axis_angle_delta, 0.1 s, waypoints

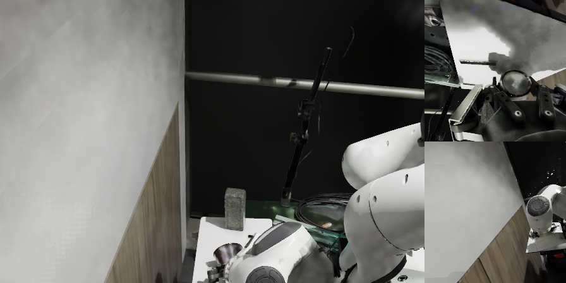R 340 54 78, 20 -67 -71, 95 32 -3, 62. Camera 311 770 976, 9 -80 -59, -99 -11 0

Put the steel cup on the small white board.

position: 0.4 -0.3 -0.9; rotation: -0.54 -0.54 -0.64 0.5; gripper: 2.2
